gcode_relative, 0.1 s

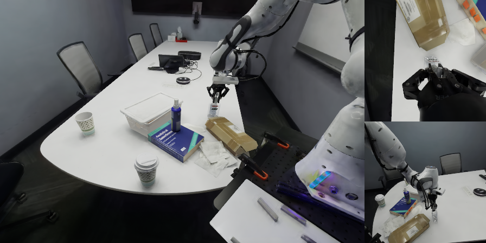R 576 -263 129, -1 2 -100, 68 73 1, 27. Camera 90 546 607, 56 -59 -57, -71 -71 4

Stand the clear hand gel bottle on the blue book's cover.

G91 G1 X0.0 Y0.0 Z0.0 A-0.1 B-0.2 C0.0 S0.0
